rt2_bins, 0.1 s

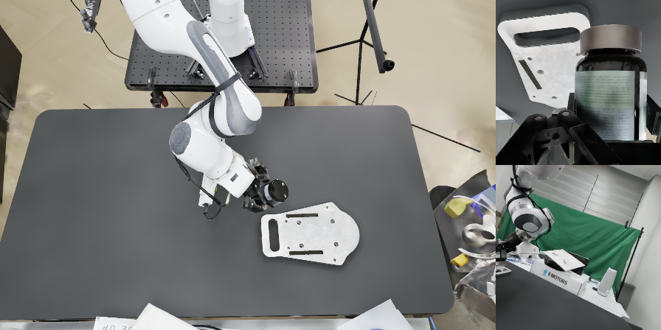R 618 129 137, 6 59 -80, -99 10 0, 63. Camera 1020 72 1102, -46 0 -89, 0 100 0

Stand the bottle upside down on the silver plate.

0 132 139 128 142 127 130 188
